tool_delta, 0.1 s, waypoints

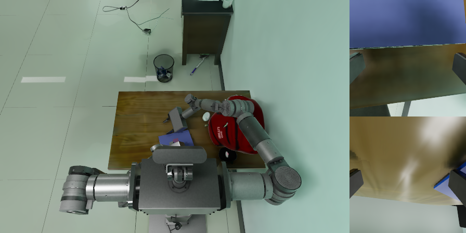R -62 1322 632, -67 73 -13, 27 8 -96, 78. L 19 1274 445, 39 89 26, 87 -44 22, 80. Camera 1344, 0 88 48, 100 0 0

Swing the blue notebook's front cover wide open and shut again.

R499503501497500502502 L508505485495506487500
